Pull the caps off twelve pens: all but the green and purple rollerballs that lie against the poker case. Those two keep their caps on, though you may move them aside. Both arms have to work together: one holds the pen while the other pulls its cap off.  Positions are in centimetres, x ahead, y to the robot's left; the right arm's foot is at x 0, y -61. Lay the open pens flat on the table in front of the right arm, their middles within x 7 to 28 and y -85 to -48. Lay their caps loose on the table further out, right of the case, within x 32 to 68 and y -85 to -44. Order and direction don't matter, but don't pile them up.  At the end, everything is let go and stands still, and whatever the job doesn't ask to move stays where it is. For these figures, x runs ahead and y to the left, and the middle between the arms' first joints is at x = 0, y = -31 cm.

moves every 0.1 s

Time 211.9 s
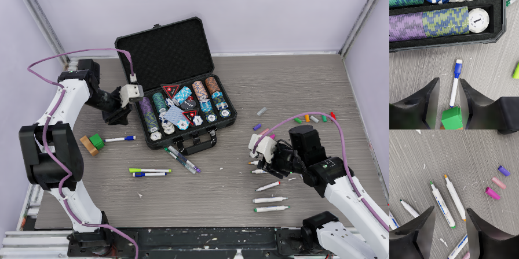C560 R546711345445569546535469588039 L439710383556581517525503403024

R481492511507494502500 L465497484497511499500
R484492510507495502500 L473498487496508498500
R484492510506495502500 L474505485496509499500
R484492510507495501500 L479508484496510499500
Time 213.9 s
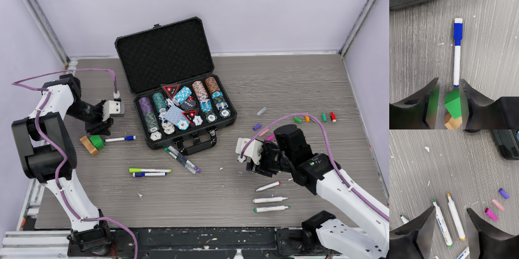C560 R537712347440568542524465591039 L422723380555583511512505401024

R493489507504499502500 L502503492496501498500
R496491507503500502500 L503503492496501498500
R498493504 L503502492496501498500
R499497502 L502500493497501498500
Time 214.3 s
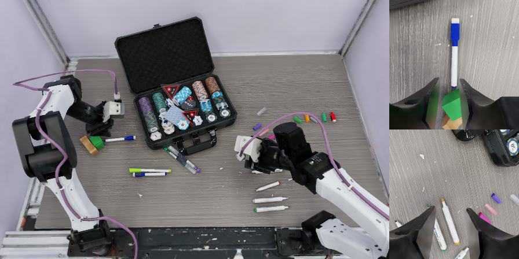C560 R536709348438565544523462589039 L423724379555583508511502401024

L502499495
L501499497
hold
hold
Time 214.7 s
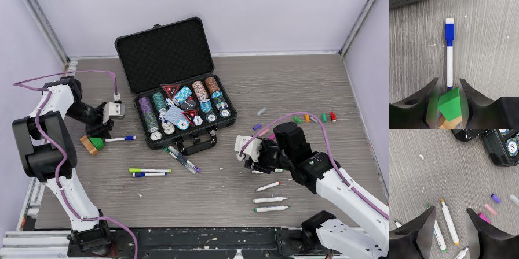C560 R536709349438565544523462589039 L423724378556583507511501401024

hold
L501499502
L501499501
L501499501
L501499501
hold
L500509501
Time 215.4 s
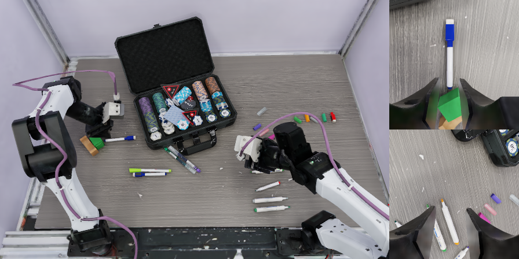C560 R536709349438565544523462589039 L423724378556582507511501401024

L500517501
L500518501
L499520504501500501495
L498517506503500501495
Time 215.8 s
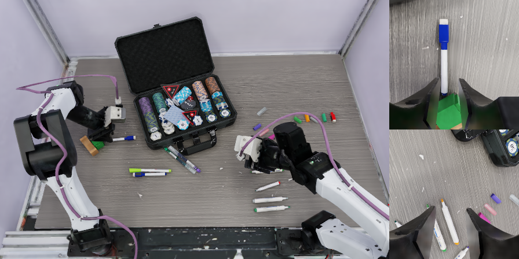C560 R536709349438565544523462589039 L423729376557582505511498401021

L497516507503500501500
L498516506503500501500
L497514507503500501500
L498512506503500501500
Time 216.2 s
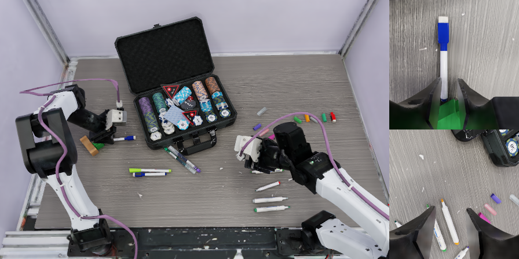C560 R536709349438565544523462589039 L423733376557582505511498401020

L498509507503500501500
L498509506503500501500
L498510506
L499509505
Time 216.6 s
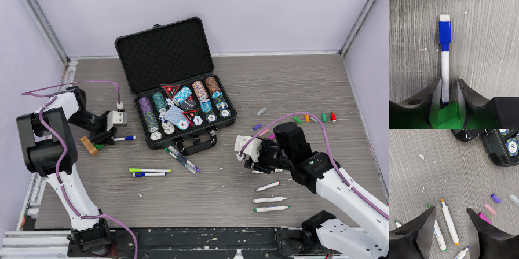C560 R536709349438565544523462589039 L423735377557582505511499401020

L499506505
L499504505
L499502505
L499502504
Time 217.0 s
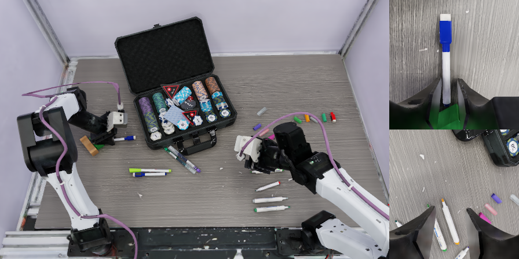C560 R536709348438565544523462590039 L423736377557582506511499401020

L499502504
L499502503
L499501502
L499501502
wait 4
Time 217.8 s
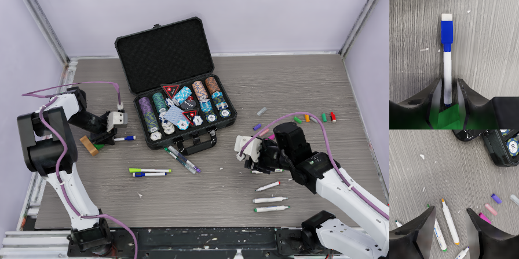C560 R536709348438565544523462590039 L423736377557582506511500401020

L500501501500500501481
L500501501500500501481
L499501501500500501489
L499501500500500501493
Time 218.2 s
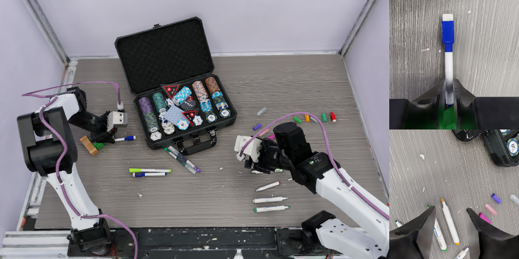C560 R536709348438565544523462590039 L423736377557582507511500401008

L499501500500500501493
L499501500500500501493
L499488500
L499475500
L502460499
L504446499500501501493
L506439496
L518443489496501500493
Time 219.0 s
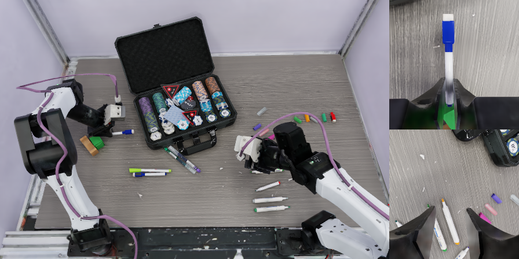C560 R536709348438565544523462590039 L423727380556582508511503401008

L531451482493501500493
L540460477489501499493
L544469476488500499493
L543473477489499499493
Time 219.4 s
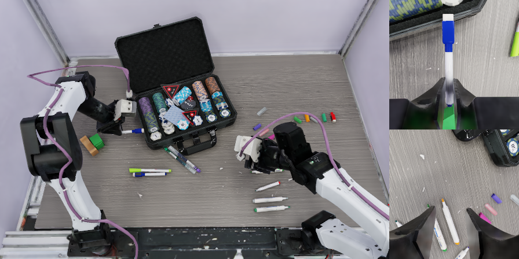C560 R536709348438565544523462590039 L435720376557582500506495400008

L542477478490498500493
L544479478490498499493
L545482477489497499493
L544484477489497499493
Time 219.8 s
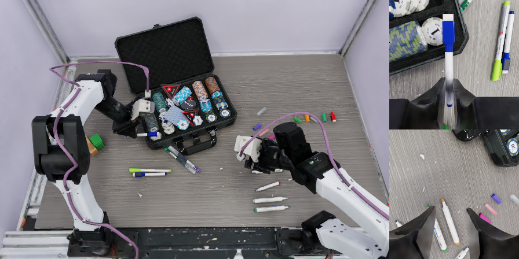C560 R536709348438565544523462590039 L448719372557582492504487401008

L545485477489497499493
L546486477489497498493
L546486479489497498493
L547487480490497497493
